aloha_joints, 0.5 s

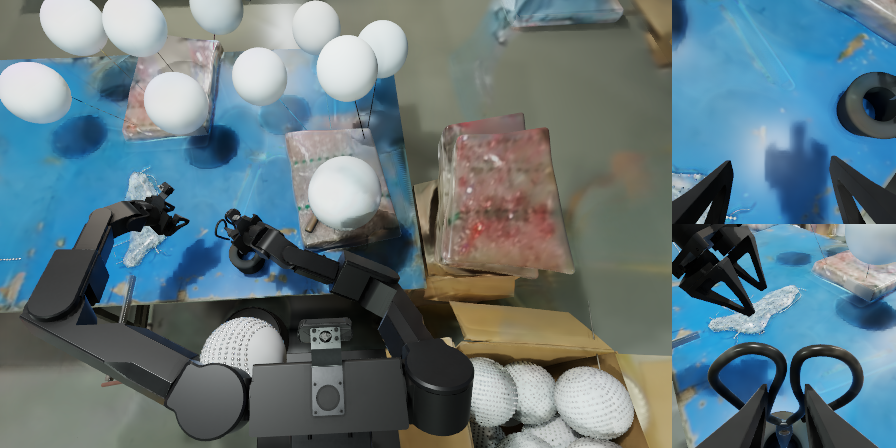R joints -46 -10 63 -81 -34 -15 42, 458 271 252, 53 76 -38, 82 -57 0, 26. L joints 92 -63 -114 60 83 -46 -27, 516 441 224, 42 -41 -81, -69 -72 0, 67. Camera -24 -21 1209, 44 -1 -90, -4 -100 -1
[1.610, -1.105, -1.988, 1.054, 1.442, -0.803, -0.480, 0.67, -0.809, -0.172, 1.108, -1.418, -0.585, -0.270, 0.727, 0.26]

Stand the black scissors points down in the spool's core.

[1.610, -1.105, -1.988, 1.054, 1.442, -0.803, -0.480, 0.68, -0.774, -0.171, 1.160, -1.296, -0.607, -0.243, 0.577, 0.00]
